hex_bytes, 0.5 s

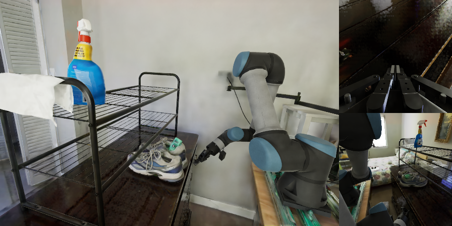R 188 533 870, -78 51 -37, -19 -75 -63, 1. Camera 447, 1 26 96, 100 -5 0

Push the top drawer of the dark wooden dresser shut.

7C980582A7D67C781DFFF
